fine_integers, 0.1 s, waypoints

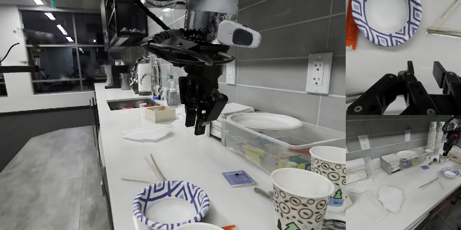R 469 -207 177, 5 24 -97, 23 94 24, 34. Camera 142 -521 302, 63 74 -22, 76 -65 -4
46888,-20729,17657,3632,30735,3810,3438

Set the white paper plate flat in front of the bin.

53157,-23910,17788,4566,29396,5323,3531
